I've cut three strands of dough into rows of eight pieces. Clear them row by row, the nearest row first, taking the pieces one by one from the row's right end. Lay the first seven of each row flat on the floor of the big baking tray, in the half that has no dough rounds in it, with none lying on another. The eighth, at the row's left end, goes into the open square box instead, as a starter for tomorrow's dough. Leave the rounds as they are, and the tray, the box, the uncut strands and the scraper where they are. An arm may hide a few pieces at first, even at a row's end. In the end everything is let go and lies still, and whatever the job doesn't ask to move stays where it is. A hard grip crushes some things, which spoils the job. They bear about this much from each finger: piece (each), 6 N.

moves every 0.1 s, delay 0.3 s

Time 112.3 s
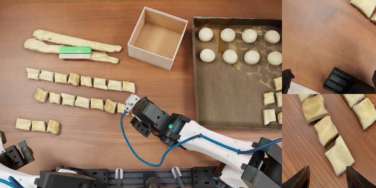C573 R494710294456583534563501578044 L398694257492598518587498550094

R446485502504492506500
R445485501504491506500
R445485500504491506500
R445485500503491506525
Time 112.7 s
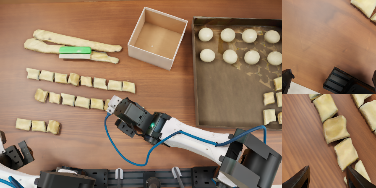C573 R480710294452582531556502583044 L398694257492598518587498550094

R445485499503491505525
R455486499503493505511
R457487498503493504500
R455488498502493504500
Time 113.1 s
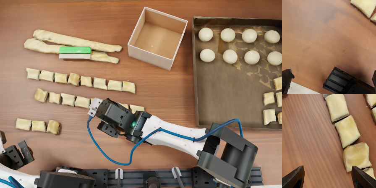C573 R465710293447581526547502588063 L398694257492598518587498550094

R448488497502492504500
R447489496502492504500
R447489495502493505500
R448488496502493505500
